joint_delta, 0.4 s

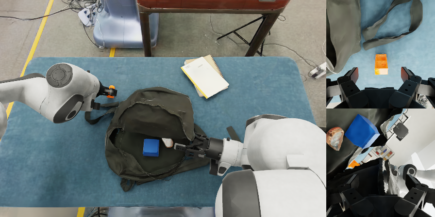R joints 33 25 -41 -152 102 81 13, 398 -68 141, 25 97 -8, -65 23 72, 85. L joints -135 -28 139 -127 47 164 110, 614 246 106, 34 -5 -94, 14 99 0, 78. Camera 216 -19 861, 39 1 -92, 1 -100 -1

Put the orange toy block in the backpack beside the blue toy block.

R500500500500500500500501 L477483522534524528478500
